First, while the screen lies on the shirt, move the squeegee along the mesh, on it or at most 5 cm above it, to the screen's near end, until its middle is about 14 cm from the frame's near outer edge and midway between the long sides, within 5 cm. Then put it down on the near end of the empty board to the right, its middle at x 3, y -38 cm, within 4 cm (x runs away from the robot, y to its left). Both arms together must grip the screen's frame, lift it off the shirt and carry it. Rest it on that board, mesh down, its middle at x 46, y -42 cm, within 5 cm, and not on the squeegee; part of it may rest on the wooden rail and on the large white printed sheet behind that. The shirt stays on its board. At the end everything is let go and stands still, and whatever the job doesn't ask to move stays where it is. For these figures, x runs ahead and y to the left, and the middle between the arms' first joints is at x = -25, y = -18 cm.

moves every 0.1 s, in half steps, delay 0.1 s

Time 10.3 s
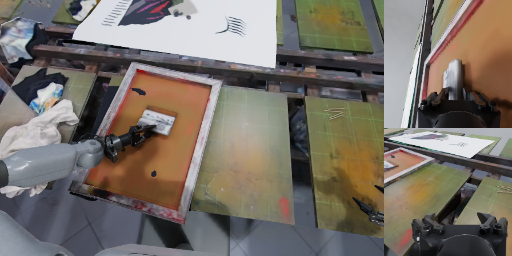C564 R632676280463558572590502544090e599653155 L457719353574540554489586451031e361620272

L501496502
L501496502
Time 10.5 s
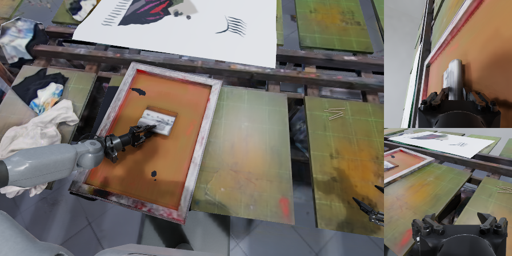C564 R632676280463558572590502544090e599653155 L457719353574540554489586451031e361620272

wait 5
L499494498
L498490497
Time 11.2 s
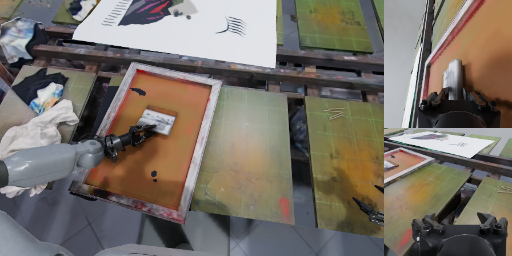C564 R632676280463558572590502544090e599653155 L457718353574540554489587451031e361620272

L499488494
L499488491
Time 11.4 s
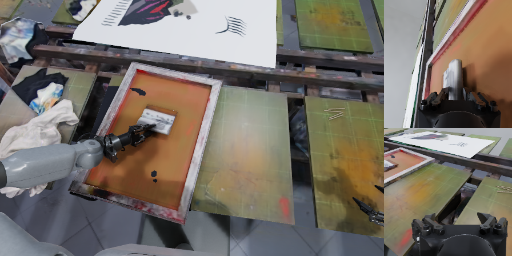C564 R632676280463558572590502544090e599653155 L457716353574539555489587452031e360619271

L499494494
L498502497
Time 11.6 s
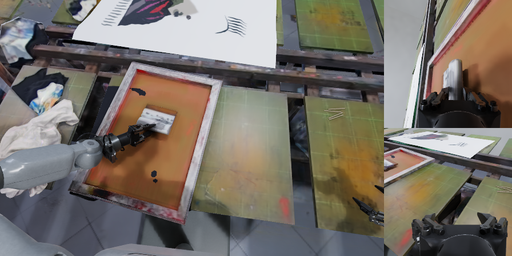C564 R632676280463558572590502544090e599653155 L457715352574539555490587452031e359619270

L498506497
L498506497
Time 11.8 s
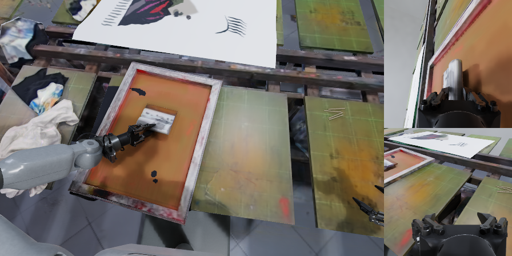C564 R632676280463558572590502544090e599653155 L457715352574539555489587452031e359619270

L498506497
L498506497
L499504498
hold
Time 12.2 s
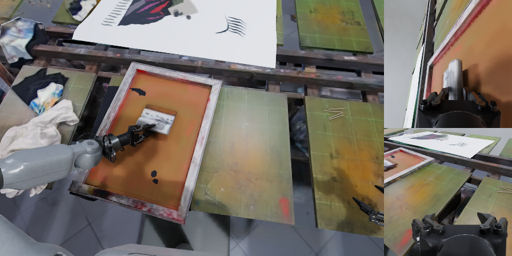C564 R632676280463558572590502544090e599653155 L457716352574540554489587451031e359619269

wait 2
L497498488
L494496478498500501490
L489490460494500501490
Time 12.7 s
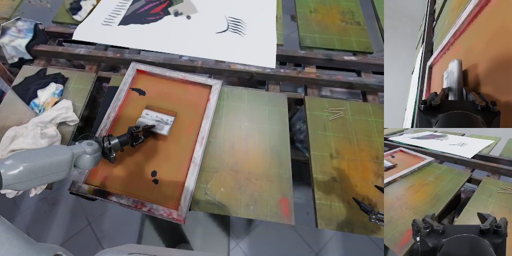C564 R632676280463558572590502544090e599653155 L456716350574541554489586451031e358619267

L488484446489500502490
L485482425488500503490
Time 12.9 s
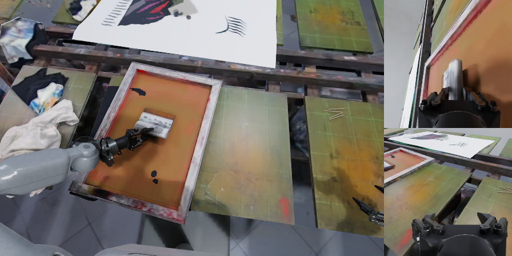C564 R632676280463558572590502544090e599653155 L454715344573544552488584447031e355619261

L482478413488500503490
L484478416487500501490
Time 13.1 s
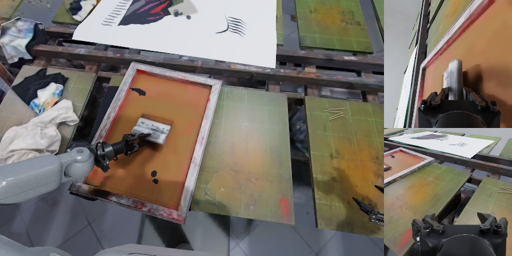C564 R632676280463558572590502544090e599653155 L451714335572548550486581443031e351620251

L490476426488500500490
L492478432491500501490
